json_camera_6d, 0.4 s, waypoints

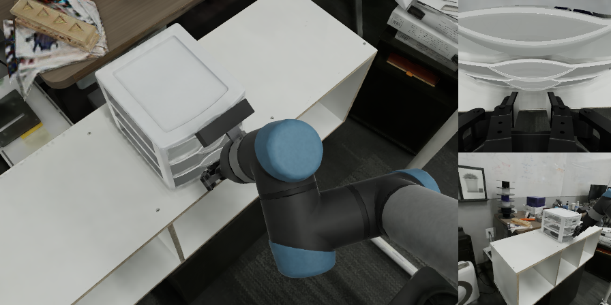R -13 22 798, -31 9 95, 76 -57 30, 30. Camera 785, 1 -45 -89
{"arm": {"position": [-0.013, 0.022, 0.798], "rotation": [-0.572, -0.814, -0.105, 0.761, -0.574, 0.301], "gripper": 0.030}}

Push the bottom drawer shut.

{"arm": {"position": [0.002, 0.025, 0.768], "rotation": [-0.573, -0.813, -0.102, 0.761, -0.574, 0.302], "gripper": 0.085}}
